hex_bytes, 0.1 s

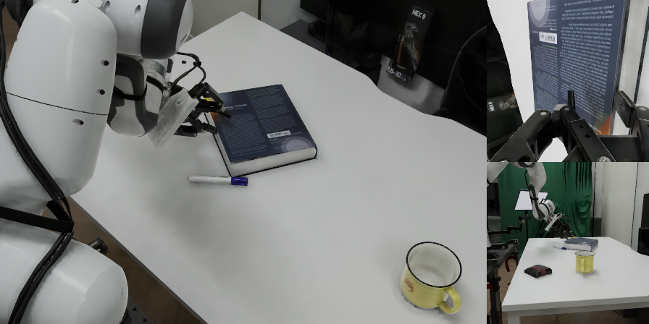R -58 868 957, 73 64 22, -61 77 -20, 45. Camera 938, 0 72 69, 100 0 0

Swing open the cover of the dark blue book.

8027327D2800800800781
